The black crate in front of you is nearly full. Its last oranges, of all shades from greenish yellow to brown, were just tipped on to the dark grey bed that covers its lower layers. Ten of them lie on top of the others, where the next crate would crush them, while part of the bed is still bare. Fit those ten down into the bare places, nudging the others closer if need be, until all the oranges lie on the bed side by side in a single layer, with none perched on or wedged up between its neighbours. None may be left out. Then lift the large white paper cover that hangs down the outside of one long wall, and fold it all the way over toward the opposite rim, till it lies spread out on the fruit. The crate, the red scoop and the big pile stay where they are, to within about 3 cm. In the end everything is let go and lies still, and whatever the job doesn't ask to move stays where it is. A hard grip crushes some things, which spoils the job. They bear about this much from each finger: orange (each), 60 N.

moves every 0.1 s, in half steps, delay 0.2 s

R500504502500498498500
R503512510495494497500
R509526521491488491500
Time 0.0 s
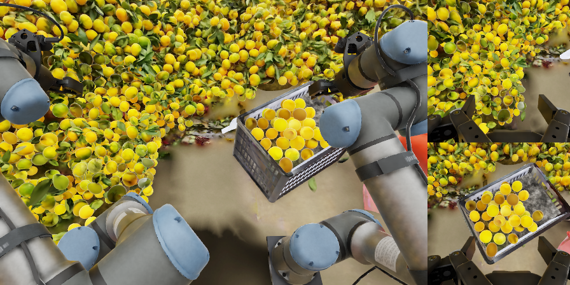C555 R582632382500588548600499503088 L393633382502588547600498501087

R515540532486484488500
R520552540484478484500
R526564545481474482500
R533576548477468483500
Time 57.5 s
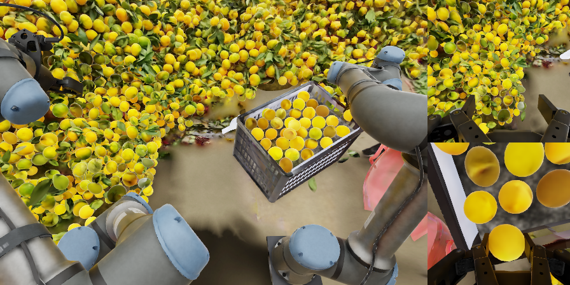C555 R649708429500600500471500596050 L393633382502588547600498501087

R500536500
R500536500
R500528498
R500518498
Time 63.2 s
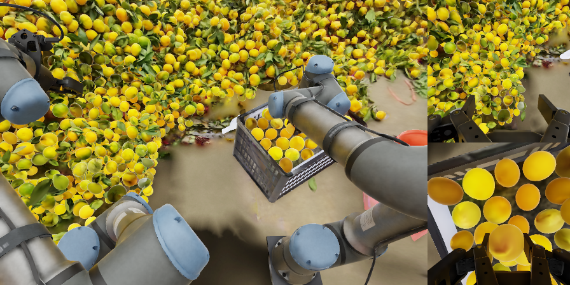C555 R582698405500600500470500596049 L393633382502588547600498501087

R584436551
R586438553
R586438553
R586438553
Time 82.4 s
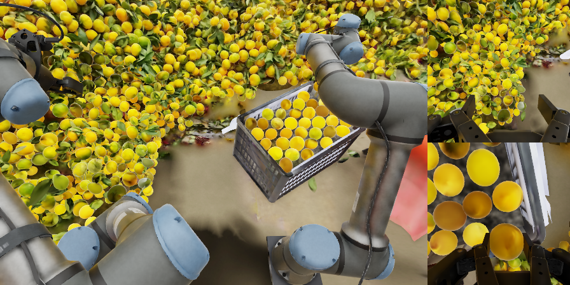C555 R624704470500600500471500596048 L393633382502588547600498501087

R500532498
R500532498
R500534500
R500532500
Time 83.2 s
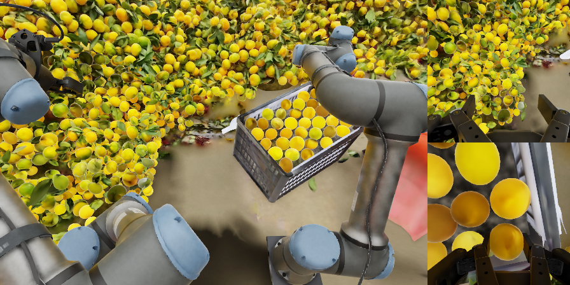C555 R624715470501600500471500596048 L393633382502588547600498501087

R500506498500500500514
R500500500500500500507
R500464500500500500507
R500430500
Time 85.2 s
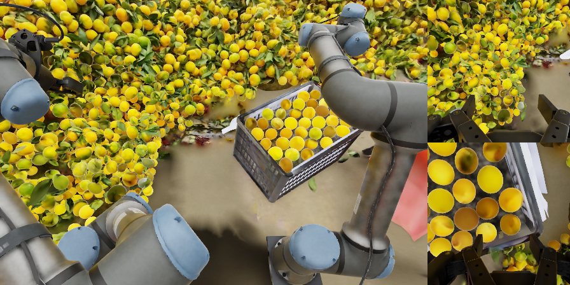C555 R622691465501600500480500598068 L393633382502588547600498501087

R470416442500544500500
R468416442500546500500
R470414442500546500500
R470416444500546502500
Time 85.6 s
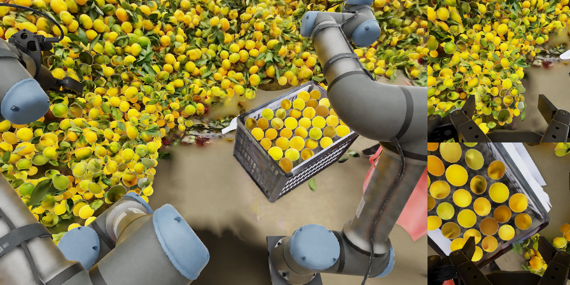C555 R616674454501600500512500599088 L393633382502588547600498501087

R470416444500544502500
R470416444500544500500
R470414444498544500500
R470414444500546500500
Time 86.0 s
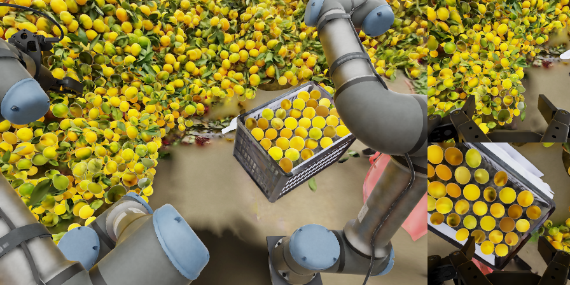C555 R611658443500600500540500592088 L393633382502588547600498501087

R470414444500546500500
R470414444500546500500
R472414445500546500500
R470414444500546500500
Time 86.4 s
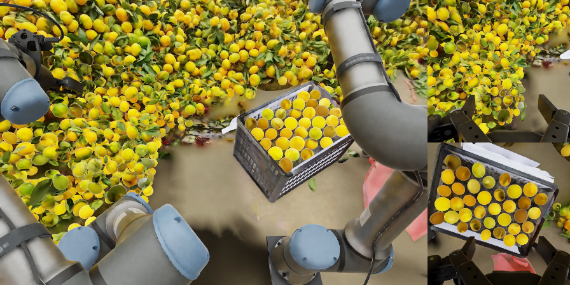C555 R606644434500600499562500578088 L393633382502588547600498501087

R470414444500544500500
R481446464500528500500
R492478487500512500500
hold
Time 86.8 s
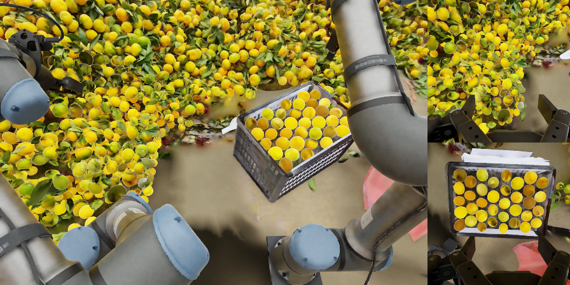C555 R601627422500600499584500555088 L393633382502588547600498501087

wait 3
L505504503500502498500
L522516511498506488500
L545534522494510475500
L573550532491516461500
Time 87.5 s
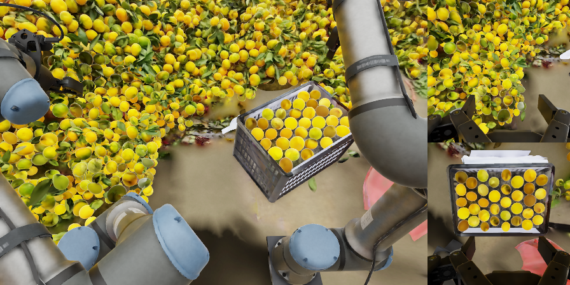C555 R600626422500600499585500553088 L393634383503588547600497501087

L596560539487518451500
L619562540486520439500
L637560540482518430500
L647550538479518422500
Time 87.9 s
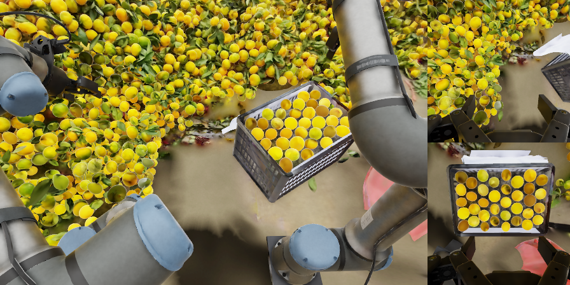C555 R600626422500600499585501553088 L407642389529587540596471492087

L653540539474514417500
L651530540468508414500
L645524542462500412500
L634522548456492417500
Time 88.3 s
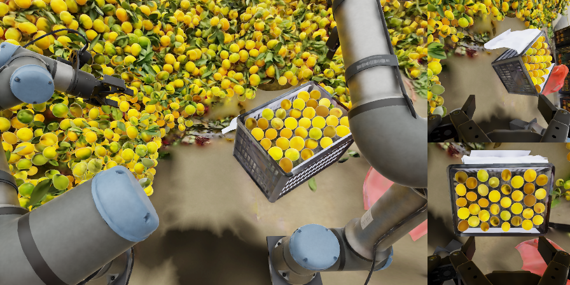C555 R600626422500600499585501553088 L434651396572565524569428491087

L619524556451486420500
L606534564445480427500
L591550570443476435500
L581570572440472446500
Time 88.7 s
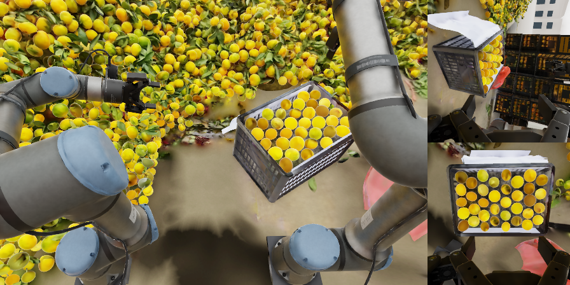C555 R600626422500600499585501553088 L458655405595525516522404518087

L570590569437472456500
L561606562439472466500
L554616551440474474500
L546618538445476483500
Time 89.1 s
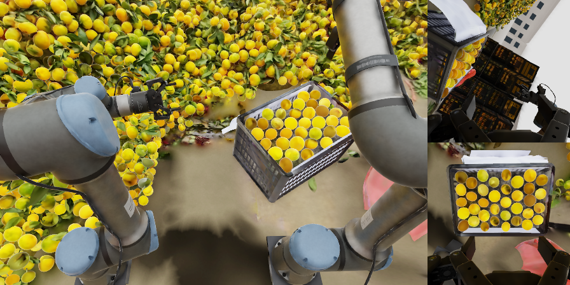C555 R600626422500600499585501553088 L471666417596502527488414549087

L538614525452480490500
L529598516461484495500
L521578507471488498500
L514550502482492499500
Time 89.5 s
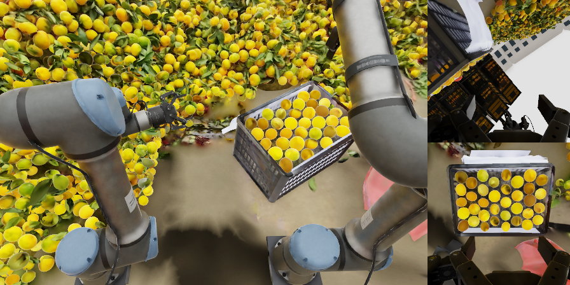C555 R600626422500600499585501553088 L480689425591503542467441574087

L506522499492496499500
L502506500
hold
hold
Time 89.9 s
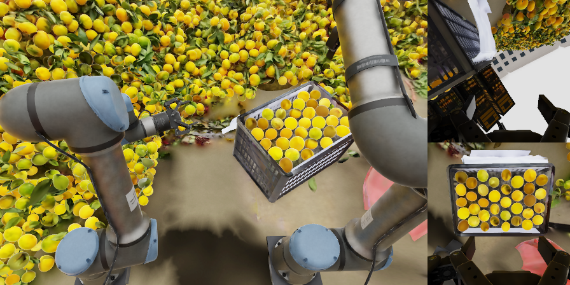C555 R600626422500600499585501553088 L483697426588507546463450578087

hold
L505508503
L515524518494494503500
L532550538491488505500
L548578556485482510500
L563604562482480515500
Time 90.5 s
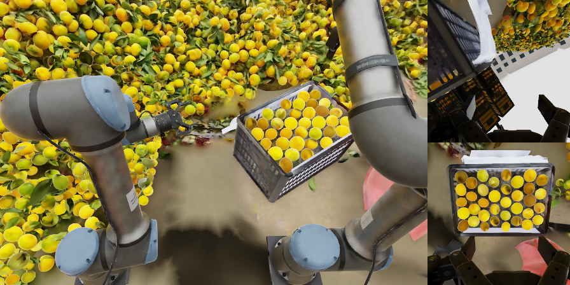C555 R600626422500600499585500553088 L483699427588507547462451578087

L571626561478478519500
L574642550477476523500
L572652536478476527500
L568652521480478529500
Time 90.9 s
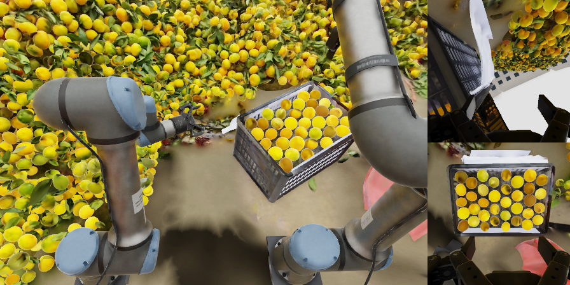C555 R600626422500600499585500553088 L494716437580520556457456578087

L560644508484480529500
L548624497487484526500
L535596493491488521500
L521560493496494515500
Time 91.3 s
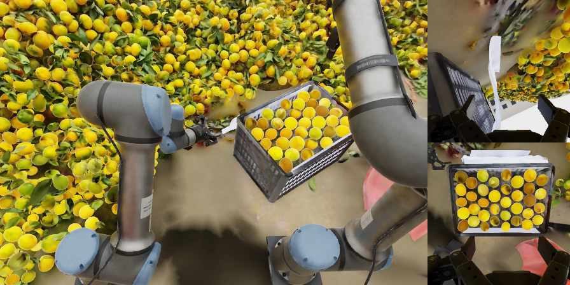C555 R600626422500600499585500553088 L507747442564543563452458577087

L510528497499498506500
L502506500
hold
hold
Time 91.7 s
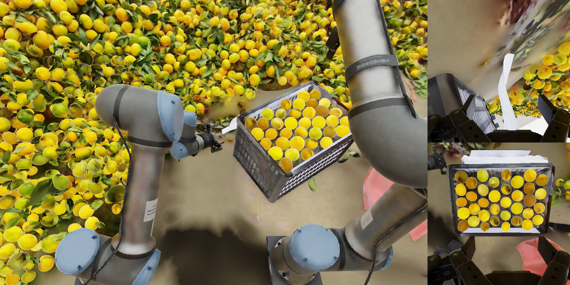C555 R600626422500600499585500553088 L511757441558550564453456577087

hold
L507506509500500500460
L514512516500500500460
L519516522500498500460
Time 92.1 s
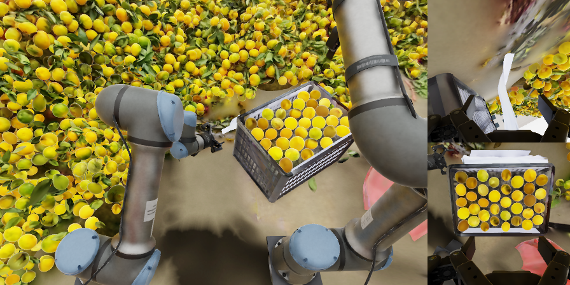C555 R600626422500600499585500553088 L511757441558550564453456577087

L521516519500498500473
L521516519500500500488
L519516518
L519516520
